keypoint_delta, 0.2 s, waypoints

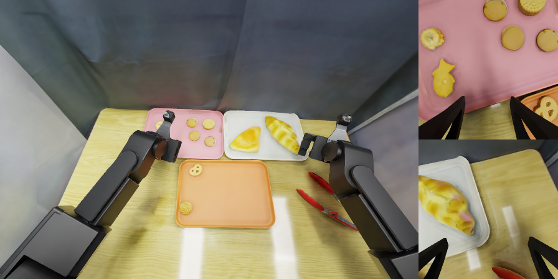R 358 519 273, 18 81 55, 95 0 -32, 99. L -123 552 289, 15 89 43, 94 1 -35, 56. Base. Camera 615, 1 86 50, 100 -2 0

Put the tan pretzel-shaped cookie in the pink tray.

R500500500496501502504501499 L542501469509497500501497507 B500500500
